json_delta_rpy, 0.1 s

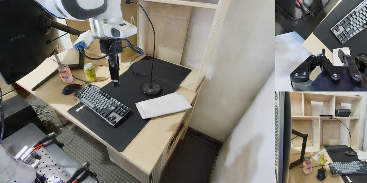R 422 -126 288, -8 -10 -99, 74 67 -12, 43. Camera 96 -457 623, 62 44 -65, 58 -81 0

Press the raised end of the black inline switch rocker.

{"arm": {"position": {"x": 8.9, "y": 6.0, "z": -3.5}, "rotation": {"roll": 0.2, "pitch": -0.6, "yaw": -1.6}, "grip": 0.47}}
